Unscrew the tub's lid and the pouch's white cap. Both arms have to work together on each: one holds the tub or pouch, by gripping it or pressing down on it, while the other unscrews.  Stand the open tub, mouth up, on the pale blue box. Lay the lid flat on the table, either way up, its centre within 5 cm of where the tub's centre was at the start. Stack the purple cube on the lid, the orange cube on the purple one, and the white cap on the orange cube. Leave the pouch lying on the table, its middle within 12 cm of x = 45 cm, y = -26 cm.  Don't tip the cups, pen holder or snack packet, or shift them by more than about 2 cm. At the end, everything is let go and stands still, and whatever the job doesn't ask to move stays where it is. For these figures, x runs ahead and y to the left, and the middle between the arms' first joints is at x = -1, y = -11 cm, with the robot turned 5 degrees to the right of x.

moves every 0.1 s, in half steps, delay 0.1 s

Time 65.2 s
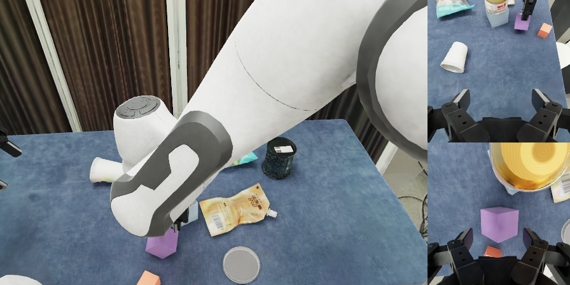C543 R473660351501600500600499497070e542520298 L400628363550586506511500401085e431513276

hold
hold
hold
R496520502
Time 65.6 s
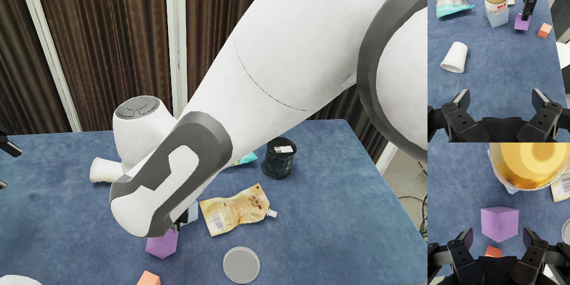C543 R473660351501600500600499496070e542520298 L400628363550586506511500401085e431513276

R494538503
R490550503
R486560502
R484558502494502501500
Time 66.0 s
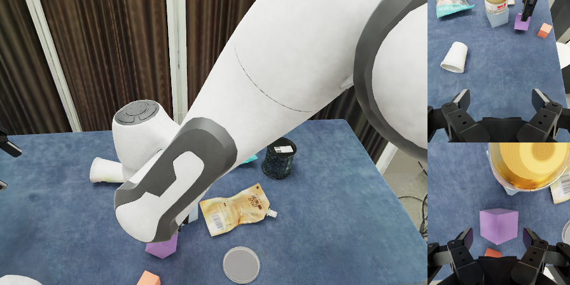C543 R474661351501600502600499497070e542520299 L400628363550586506511500401085e431513276

R475550503494502501500
R469538504494500501500
R465528508
R463522510
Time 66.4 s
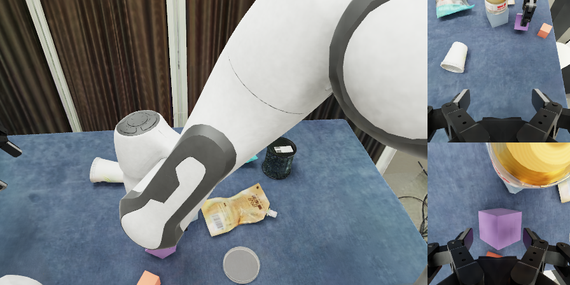C543 R473666350501600501600499496070e541522303 L400628363550586506511500401085e431513276

R465520510
R467520510
R471520509
R477520509
